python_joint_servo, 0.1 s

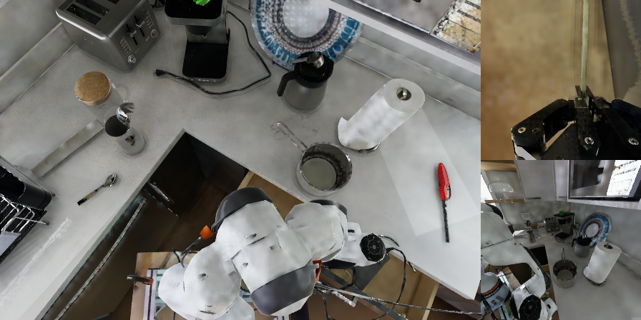R joints -30 18 -38 -146 30 157 -137, 122 -422 -113, -2 2 -100, -67 75 3, 6. Camera 85 -85 1015, 34 0 -94, -1 -100 0
arm.servo_j([-0.529, 0.310, -0.661, -2.554, 0.515, 2.739, -2.390])
arm.gripper.move(0.006)

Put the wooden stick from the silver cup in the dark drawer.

arm.servo_j([-0.655, 0.420, -0.516, -2.477, 0.672, 2.781, -2.529])
arm.gripper.move(0.000)
